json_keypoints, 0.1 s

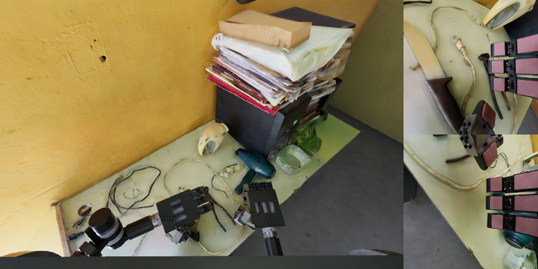R 443 -182 82, 55 77 -32, 74 -63 -25, 32, tips -22 93 159, -35 122 151, -38 145 129, -36 164 104. L 392 24 86, -35 -74 -57, -91 41 2, 41, tips -23 -98 157, -31 -139 155, -38 -159 131, -36 -179 106. Base. Camera 110 -1 902, 67 0 -74, 0 -100 0
{"right": {"points": [377.7, -274.8, 119.8, 424.3, -165.7, 88.2, 462.7, -198.3, 75.2], "thumb": [-21.5, 93.0, 158.9], "index": [-35.0, 122.2, 151.3], "middle": [-38.2, 144.9, 129.2], "ring": [-36.0, 164.1, 103.5]}, "left": {"points": [433.7, 113.0, 154.8, 364.3, 36.3, 86.7, 420.1, 11.1, 85.7], "thumb": [-23.0, -98.4, 156.9], "index": [-30.9, -138.6, 155.1], "middle": [-38.0, -159.3, 131.2], "ring": [-36.4, -179.4, 105.5]}, "base": [0.0, 0.0, 0.000]}

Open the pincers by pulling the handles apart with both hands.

{"right": {"points": [349.8, -259.5, 95.9, 403.7, -152.8, 67.9, 439.6, -187.0, 53.9], "thumb": [-20.8, 93.3, 158.5], "middle": [-38.3, 144.5, 128.9]}, "left": {"points": [441.4, 87.0, 146.2, 369.7, 11.7, 79.2, 423.6, -15.0, 78.6], "thumb": [-23.2, -98.5, 156.6], "index": [-31.0, -138.3, 154.9], "middle": [-38.1, -159.0, 131.0], "ring": [-36.4, -179.1, 105.4]}, "base": [0.0, 0.0, -0.002]}
